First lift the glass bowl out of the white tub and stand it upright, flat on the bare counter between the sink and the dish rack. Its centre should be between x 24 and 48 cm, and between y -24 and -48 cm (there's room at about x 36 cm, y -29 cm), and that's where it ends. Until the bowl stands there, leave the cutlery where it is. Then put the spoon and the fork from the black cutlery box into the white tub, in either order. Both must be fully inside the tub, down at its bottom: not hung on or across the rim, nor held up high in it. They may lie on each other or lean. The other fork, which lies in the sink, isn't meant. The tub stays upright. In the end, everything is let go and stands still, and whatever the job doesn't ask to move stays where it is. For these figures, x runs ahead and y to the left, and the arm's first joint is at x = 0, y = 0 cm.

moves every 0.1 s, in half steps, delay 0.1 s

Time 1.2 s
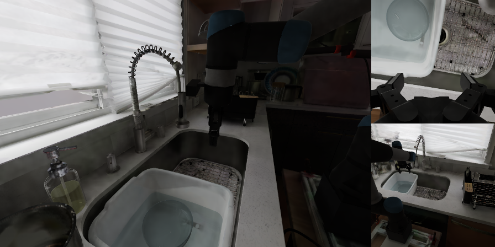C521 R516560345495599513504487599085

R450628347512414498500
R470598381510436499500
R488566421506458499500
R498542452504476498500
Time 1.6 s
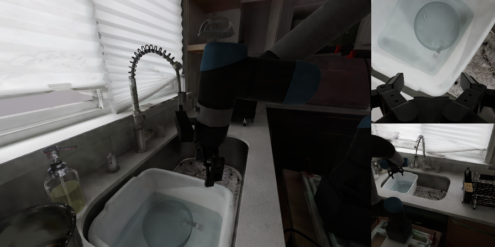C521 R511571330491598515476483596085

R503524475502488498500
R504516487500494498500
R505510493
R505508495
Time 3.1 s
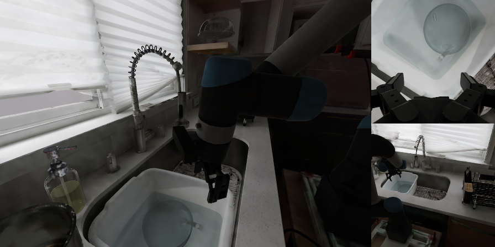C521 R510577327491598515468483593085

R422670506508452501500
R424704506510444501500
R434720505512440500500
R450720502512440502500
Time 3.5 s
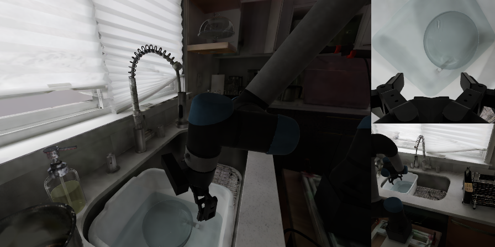C521 R502598328488598516450480584085

R466698500512446502500
R480654501508458501500
R488602502506472501500
R494560501504484501500
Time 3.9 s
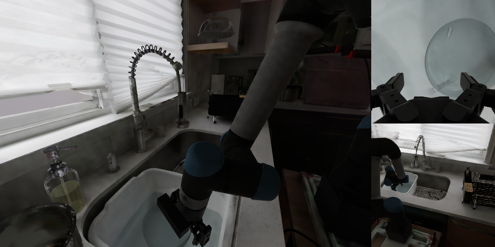C521 R498620328484597517434477571085

R494530501502492502500
R494514501
R494506503
R494502503
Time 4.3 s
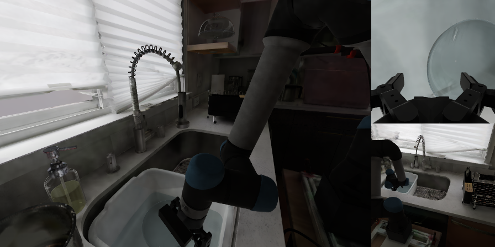C521 R498624327483597517432476569085

R496500502
hold
hold
hold
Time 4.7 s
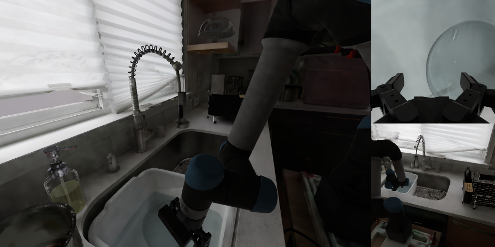C521 R497624328483597517431475569085

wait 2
R500508502500500498490
R498518502500500498490
R497528504500500500480
R497534504500500500480
R497538506500500500479
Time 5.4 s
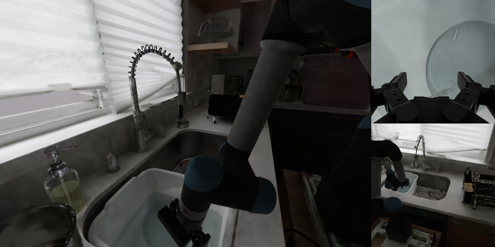C521 R497626328483597517431476568075

R497540506500500500480
R495540507500500500480
R495540507500500500482
R495536507500500500489
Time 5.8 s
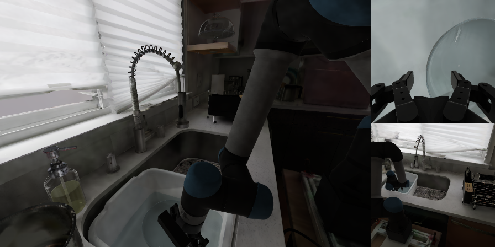C521 R497631328483597517431476568055

R495532507500500500491
R497524506500500500460
R499516504500500500460
R499508504500500500460
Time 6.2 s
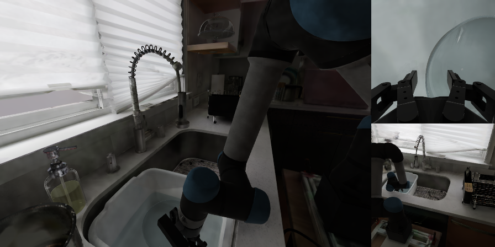C521 R496634329483597517431475568046

R500504502500500500460
R500502502500500500467
R500500502500500500481
R504498499500500498491
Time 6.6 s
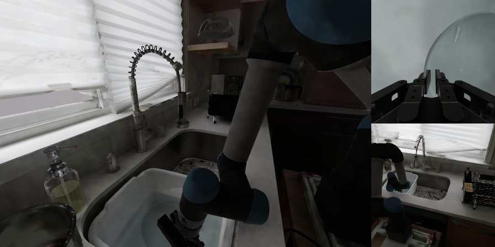C521 R496634329482597518431475568007

R504498499500500498493
R504486499500500498492
R504474499500500498492
R504448499
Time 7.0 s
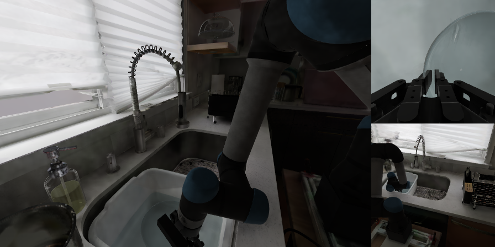C521 R496634329483597518431475568007

R504424498
R509394479502504502493
R515370460502506504494
R526352448507510505500
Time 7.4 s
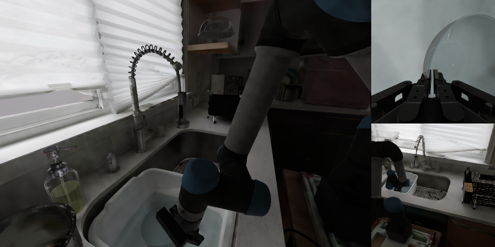C521 R496622328483597518432475569004

R535338441507512507500
R530372454507510505500
R544368466509514507496
R558366478511516507496
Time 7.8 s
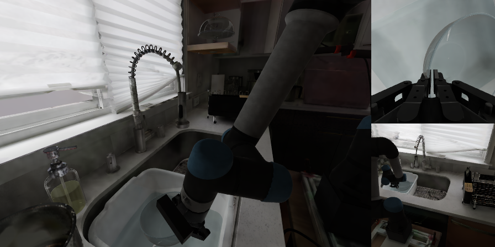C521 R499607323482596522436472571004

R574356492513518508496
R587348505513520510496
R596344512516522512496
R576380510511518509496
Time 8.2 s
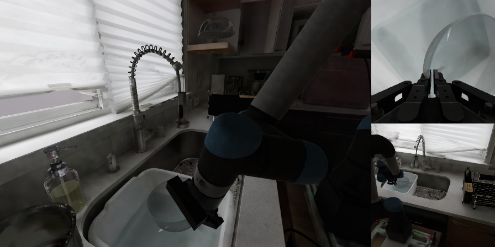C521 R508590322480594528442466574004

R580378514513518510496
R583376516513518510496
R591364516513520510496
R574392513511516509496
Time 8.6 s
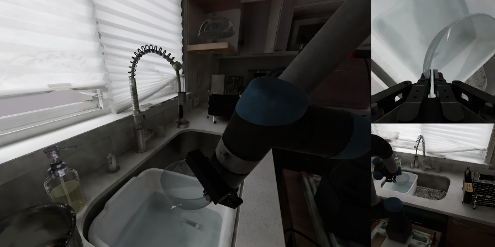C521 R517575324479591535450459576004

R554422509509512507496
R533456504504506503496
R518476502
R512488498
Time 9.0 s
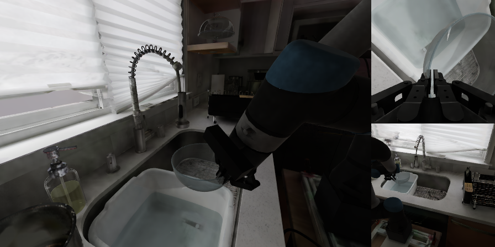C521 R523567326479590539455456577004

R508494497
R506496497
hold
hold
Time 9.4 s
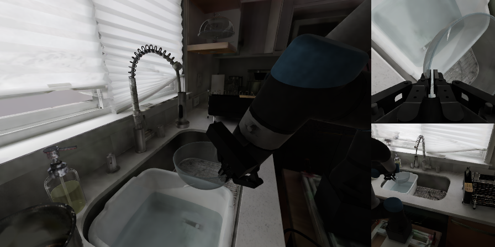C521 R524566325479590539455456577004

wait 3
R497502508
R498504529500506500496
R500508561500510500496
R503514600498518500496
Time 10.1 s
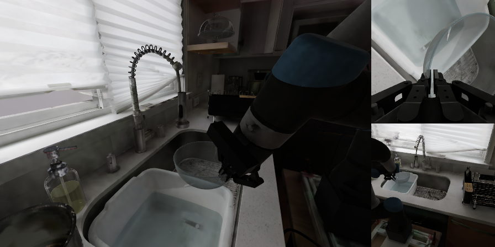C521 R524566327479590539455455578004

R512518642498524498496
R523522679498532498496
R539524709498538500496
R558524732496542501496
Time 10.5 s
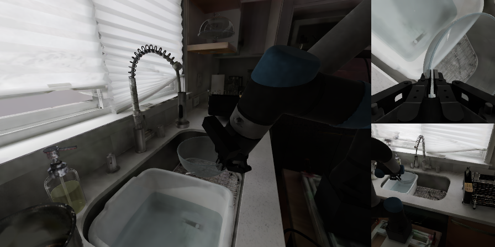C521 R525568344484590541464456582004

R583526749496546501496
R572520694498536500496
R590520696498538502496
R612520697498540502496
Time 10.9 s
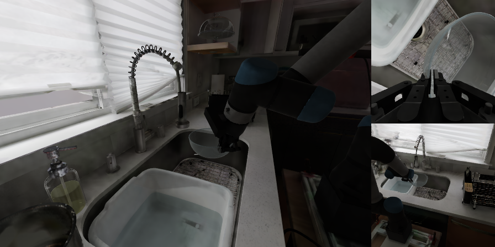C521 R535571374491590542480457588004

R638520708500544502496
R616516664500536502496
R634516660500538502496
R649516652500540502496
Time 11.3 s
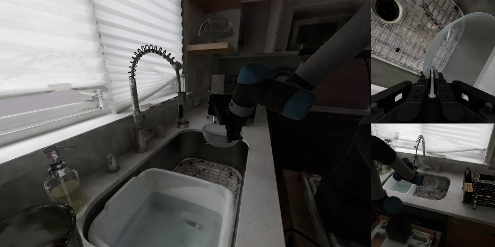C521 R548573394497590543493457590004

R667516650500542502496
R680516642502544502496
R682514626502542502496
R671512605502538502496
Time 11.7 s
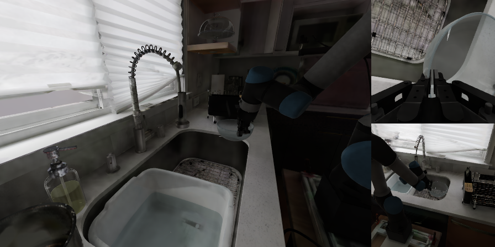C521 R568575411504590543509457590004

R652510581502532500496
R625508560502526500496
R592504543502520500496
R560502527502512500496
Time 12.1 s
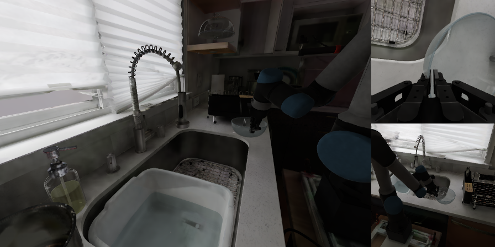C521 R586577421510590543521456587004

R534500516502508500496
R519500508
R509500505
R504500503
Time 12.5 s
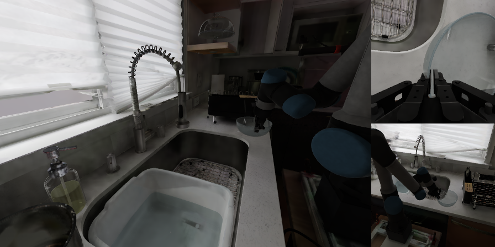C521 R589577422511590543523456587004

R504500503
hold
hold
hold
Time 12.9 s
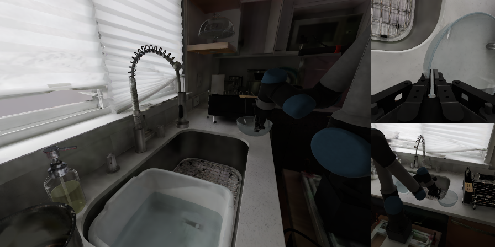C521 R590577422511590543523455586004

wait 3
R498506498
R498514498
R498518498
R498522498
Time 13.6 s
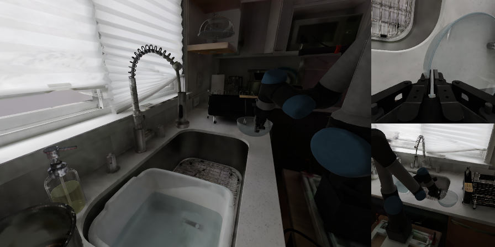C521 R590578423511590543524456586004

R498520498
R498520500
R498514500
R498510500
